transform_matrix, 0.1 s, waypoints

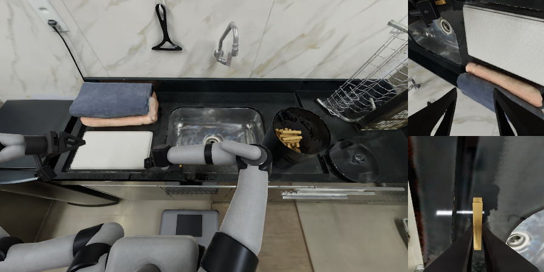R 371 34 17, -1 0 -100, 98 18 -1, 10. L 377 341 236, 43 -46 -78, 0 86 -51, 49. Base. Camera 132 -109 749, 48 0 -87, 1 -100 0
right matrix: -0.184 0.983 -0.010 0.371 0.983 0.184 -0.004 0.034 -0.002 -0.011 -1.000 0.017; gripper: 0.010
left matrix: -0.905 -0.003 0.426 0.377 -0.219 0.862 -0.458 0.341 -0.365 -0.508 -0.780 0.236; gripper: 0.049
base: 0.000 0.000 0.000

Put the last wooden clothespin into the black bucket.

right matrix: -0.183 0.983 -0.020 0.369 0.983 0.183 0.005 0.022 0.009 -0.019 -1.000 0.043; gripper: 0.000
left matrix: -0.904 -0.004 0.427 0.377 -0.220 0.862 -0.457 0.340 -0.366 -0.508 -0.780 0.236; gripper: 0.050
base: 0.000 0.000 0.001
